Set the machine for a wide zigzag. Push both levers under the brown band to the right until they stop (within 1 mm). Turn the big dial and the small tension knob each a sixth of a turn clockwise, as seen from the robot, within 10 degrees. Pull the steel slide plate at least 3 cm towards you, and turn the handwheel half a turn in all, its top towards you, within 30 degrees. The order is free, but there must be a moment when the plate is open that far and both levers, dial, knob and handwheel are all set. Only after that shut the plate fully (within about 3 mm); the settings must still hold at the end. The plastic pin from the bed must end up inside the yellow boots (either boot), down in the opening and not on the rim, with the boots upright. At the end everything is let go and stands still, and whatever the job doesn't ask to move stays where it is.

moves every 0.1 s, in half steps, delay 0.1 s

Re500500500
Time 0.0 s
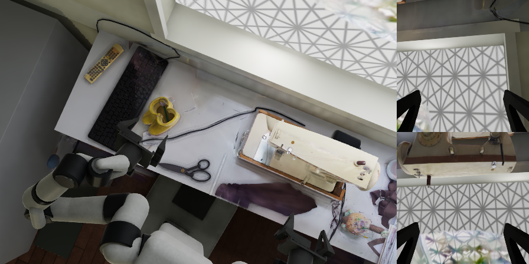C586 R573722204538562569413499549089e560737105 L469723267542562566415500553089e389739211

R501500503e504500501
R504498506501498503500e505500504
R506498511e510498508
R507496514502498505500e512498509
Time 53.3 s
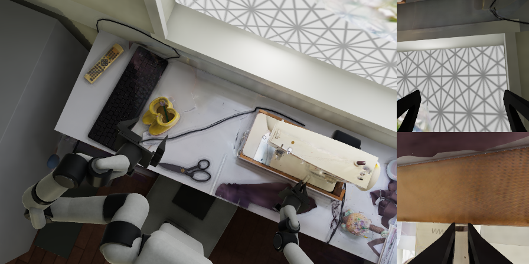C586 R599815225554557562425500566013e581713150 L469723267542562566415500553089e389739211

hold
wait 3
R497486497
R497470492
R482452491499502504490
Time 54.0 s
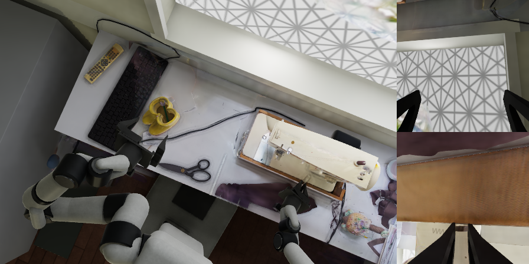C586 R599813225554557562425499566013e581711149 L469723267542562566415500553089e389739211

R478442485
R456452498493502506490
R443468508490504509490
R445478513493504508490
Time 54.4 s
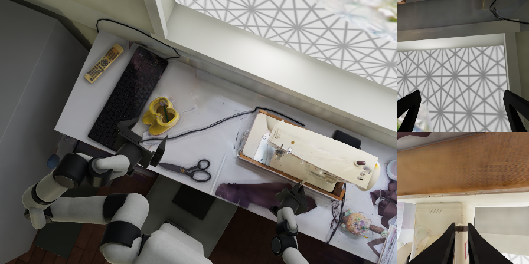C586 R591804225553561559426499567013e580704146 L469723267542562566415500553089e389739211

R444480512493502508490
R433482512491502512490
R421478520493502512490
R445484515494500509490
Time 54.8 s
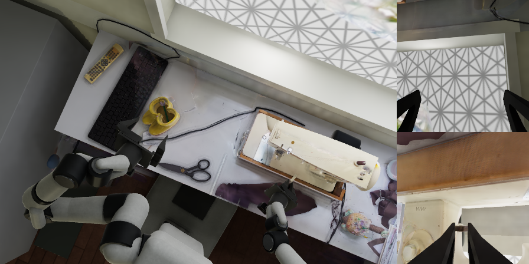C586 R580801227551568554428498570013e580701147 L469723267542562566415500553089e389739211

R445484513493500508490
R438480514492504510490
R419474524493502512490
R444478521497500507490
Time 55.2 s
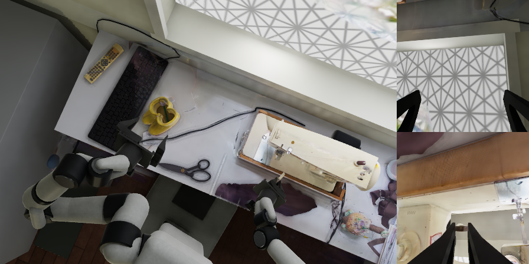C586 R568798230547574548430498571013e580701150 L469723267542562566415500553089e389739211

R447482515495500507490
R436482515492502510490
R419472526493500512490
R441478518494498509490
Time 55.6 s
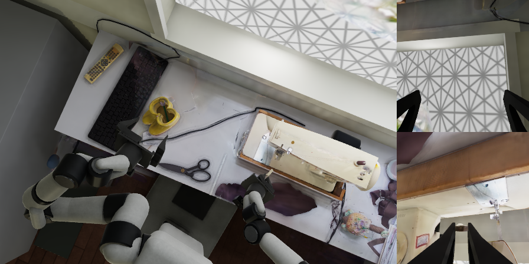C586 R557795233544579544432497573013e580702154 L469723267542562566415500553089e389739211

R447484515493500508490
R438484521492502510490
R417478530493500512490
R438488514494500510490
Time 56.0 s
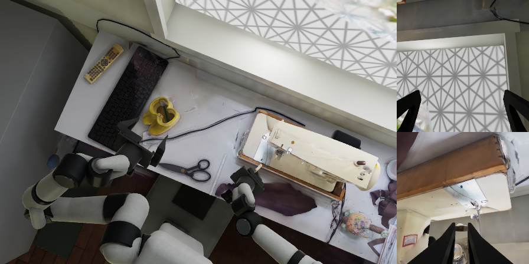C586 R546792238540583539433498574013e580704161 L469723267542562566415500553089e389739211

R442492516494500510490
R437490524491502512490
R424486534493502512490
R446492522494502509490
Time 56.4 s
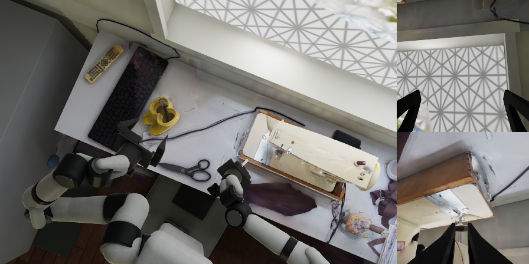C586 R534790243534587534434496575013e578708170 L469723267542562566415500553089e389739211

R451500519493502508490e483506547
R445498530490504509490e480508557
R434488543494502510490
R450488529497500507490
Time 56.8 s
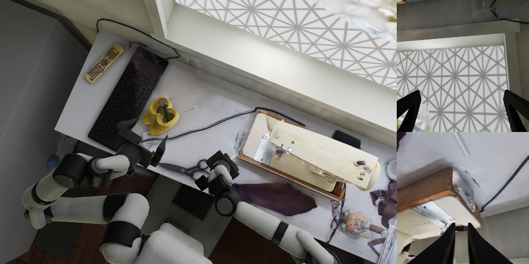C586 R524789249530591529436496577013e575712180 L469723267542562566415500553089e389739211

R453502520493500508490
R445504530489502511490
R433496544491502512490e463506561
R447498524493500508490e469490546
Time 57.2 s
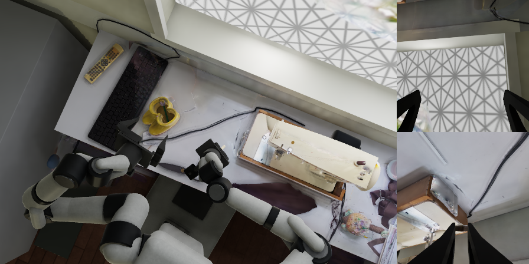C586 R514790255524595521439497579013e570716189 L469723267542562566415500553089e389739211

R452494528495500507490
R446498534494502509490
R436496543494502510490
R446498522493498508490e466494536
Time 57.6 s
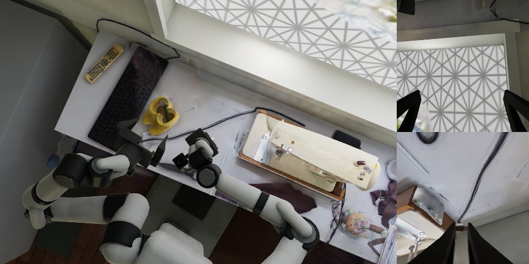C586 R504790263519597518441497581013e563717198 L469723267542562566415500553089e389739211

R452498524493500508490e464486537
R447496535494500509490
R434496541493500512490
R447496526494498509490
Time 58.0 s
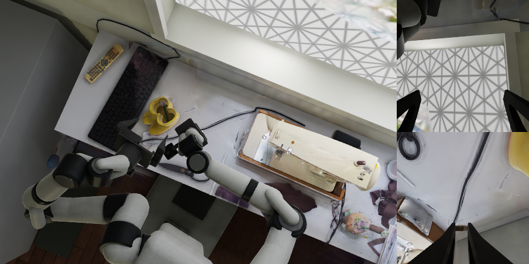C586 R495790270513598512443497582013e555718205 L469723267542562566415500553089e389739211

R450500523493500508490e458492531
R443500529490500509490e446490534
R439492540494500509490
R447490526497498507490
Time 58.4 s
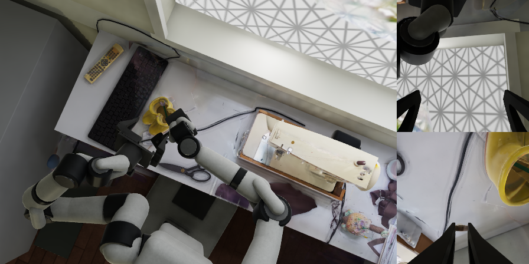C586 R486790277508599507445499583013e546719211 L469723267542562566415500553089e389739211

R457498515495498507490
R467502513493500506490e466490516
R470498516496500505490e466484515
R473494515499498502490
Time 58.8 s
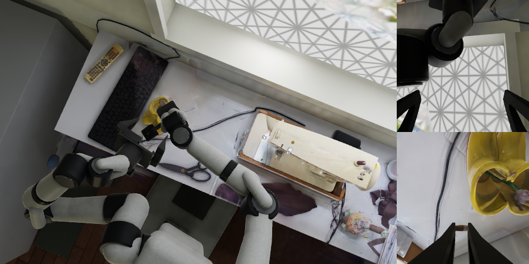C586 R479790281503600503446500584013e539719214 L469723267542562566415500553089e389739211

R475496509499498504490
R483498506
R485498505497498503490
R483498504e483486506
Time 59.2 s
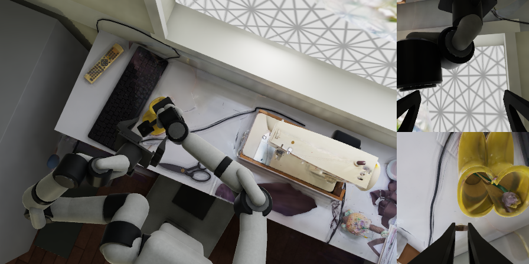C586 R476790283502600502445500584013e535718216 L469723267542562566415500553089e389739211

R483496506e480484507
R484494509502498501490
R488498502
R494500500
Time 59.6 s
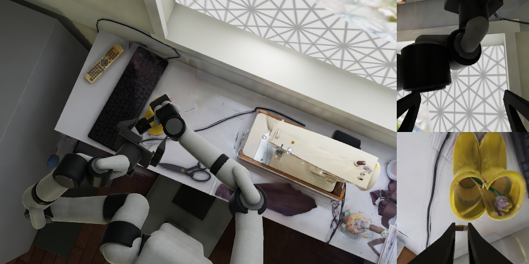C586 R473790284501600501446500584013e532717217 L469723267542562566415500553089e389739211

hold
hold
R496498499
hold
hold
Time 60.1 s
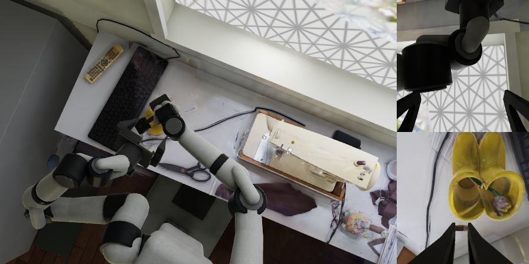C586 R473790284501600501446500584013e532717217 L469723267542562566415500553089e389739211

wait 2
R493510502500496500490
R488520504
R489538506498496499490
R491550505
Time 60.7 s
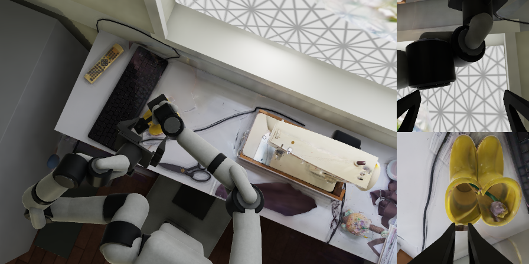C586 R471793285500600500443500582013e529719217 L469723267542562566415500553089e389739211

R497556503
R496550500
R498532499
R500526500
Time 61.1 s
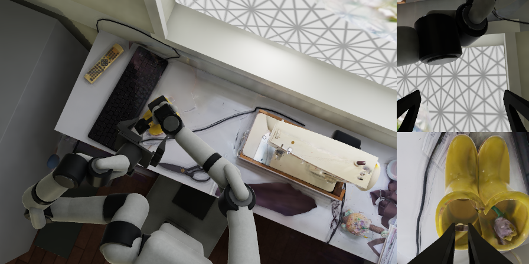C586 R470803285500600499443501582013e526723218 L469723267542562566415500553089e389739211

R501526503
R502528501
R502522501
R500518500
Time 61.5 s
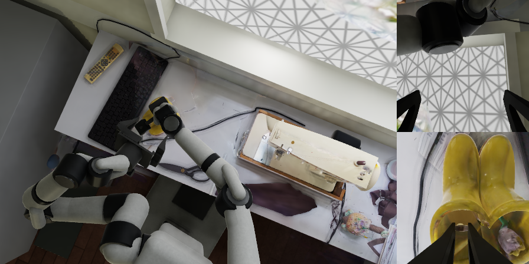C586 R470807285500600499443500582013e524725218 L469723267542562566415500553089e389739211

R502516501
R504514501
R504514501
R502516501e501520496
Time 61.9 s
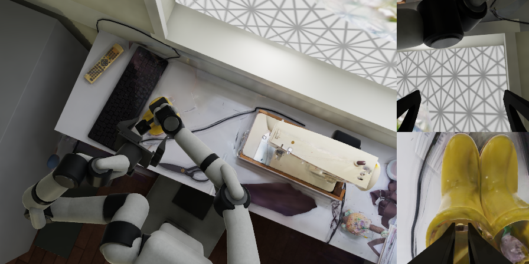C586 R470810285500600500443500582013e523727217 L469723267542562566415500553089e389739211

R502514501e503520497
R501508496499500502514
R504502500500500500505
hold
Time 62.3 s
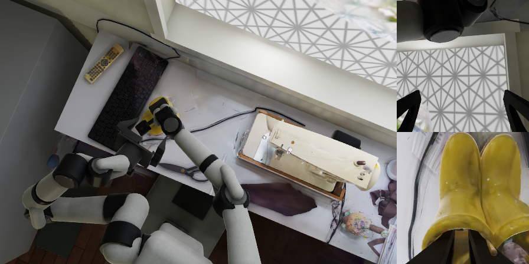C586 R470811285500600501443499582016e523729217 L469723267542562566415500553089e389739211

R504502500
R504502500
R504502500
hold
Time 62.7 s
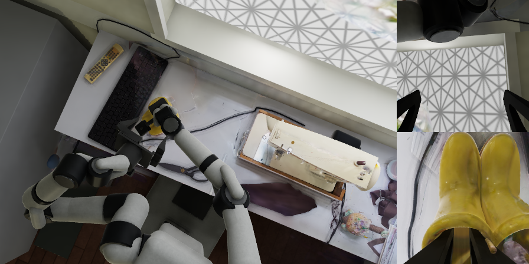C586 R470811285500600501442499582016e523729217 L469723267542562566415500553089e389739211

hold
hold
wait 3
R502486501
R502472501
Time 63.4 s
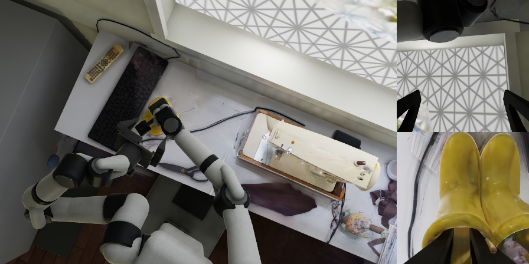C586 R470811285500600500442500582016e524728217 L469723267542562566415500553089e389739211

R501448503
R497430503
R496426505
R500430504
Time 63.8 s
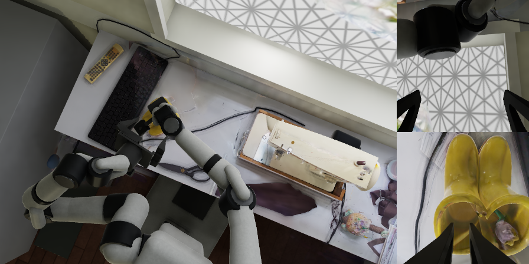C586 R470799285500600500442500581016e528724217 L469723267542562566415500553089e389739211

R514446497503498499483
R526460489503496497483
R547484478504492495495
R563498471507490494500
